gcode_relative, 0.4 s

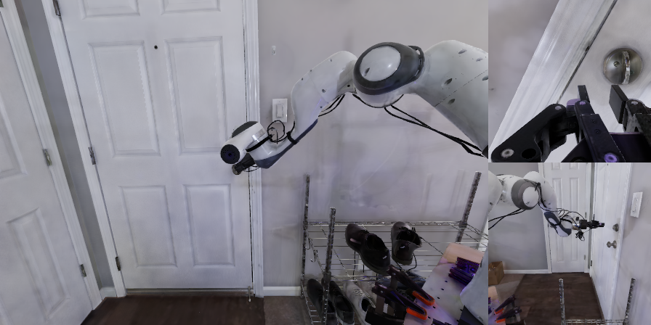R 857 61 347, 74 -68 -3, 59 66 -47, 27. Camera 55 616 499, 79 -55 -26, -58 -81 -4

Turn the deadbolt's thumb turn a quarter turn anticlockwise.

G91 G1 X10.4 Y18.1 Z-20.5 A-2.6 B1.7 C3.1 S30.0
